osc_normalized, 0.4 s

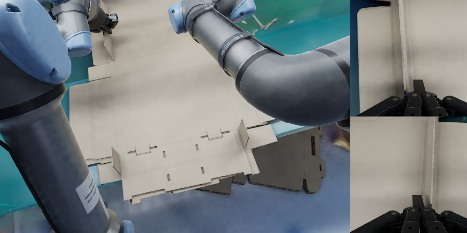R 858 93 65, 33 31 -89, 41 -90 -16, 0. L 745 392 59, 44 -2 -90, 28 -95 16, 0. Camera 84 -15 752, 44 15 -89, 16 -98 -8

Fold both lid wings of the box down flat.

[0.094, -0.248, -0.148, 0.000, 0.000, 0.000, 1.00, -0.098, 0.262, -0.133, 0.000, 0.000, 0.000, 1.00]
